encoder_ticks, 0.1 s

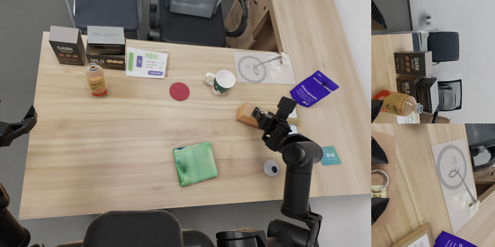R joints 0 -50 -25 -105 -80 65 -36, 483 -553 96, 66 -25 -70, -35 -94 1, 51. L joints 0 10 28 -147 -1 69 -46, 472 322 220, 92 -28 -27, -29 -96 1, 94. Camera 151 -3 946, 31 -22 -92, -8 -97 21
2051,1474,1768,859,1134,2790,1644,51,2045,2162,2363,375,2031,2834,1521,94

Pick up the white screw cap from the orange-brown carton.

2055,1477,1766,859,1134,2789,1647,8,2045,2162,2363,375,2031,2834,1521,94
